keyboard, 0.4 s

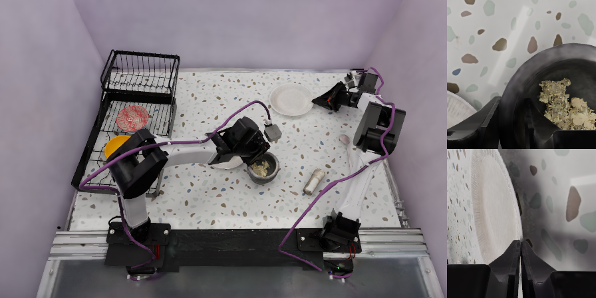R 385 909 738, -61 49 62, 52 84 -14, 3. L 129 860 457, 69 64 33, 44 -1 -90, 19. Camera 942, 1 87 49, 100 -1 0

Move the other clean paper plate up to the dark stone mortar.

R> a20 r9 s47 i1 j3 x3 L> x19
